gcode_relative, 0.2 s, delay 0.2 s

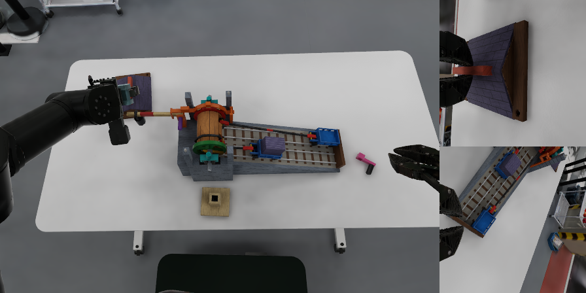R 395 -368 223, 60 43 -67, 58 -82 0, 14. L 686 326 44, 63 8 -77, -13 99 0, 12. Camera 146 -4 860, 39 4 -92, 2 -100 -4

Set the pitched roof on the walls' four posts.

T1 G91 G1 X0.0 Y0.0 Z0.0 A0.0 B0.0 C0.0 S15.9
T2 G91 G1 X-0.1 Y0.4 Z14.0 A0.0 B0.0 C0.0 S0.0
